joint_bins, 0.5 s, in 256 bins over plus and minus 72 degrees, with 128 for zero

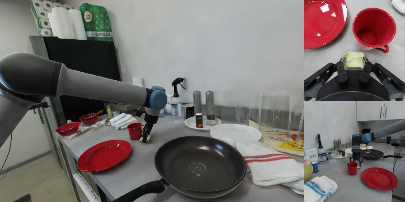R joints -194 -46 69 -96 -75 -137, 712 32 23, -20 32 -93, 86 52 -1, 53. Camera 272 -533 392, 66 71 -22, 70 -70 -14

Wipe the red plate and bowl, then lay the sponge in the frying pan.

128 114 130 141 128 128 38
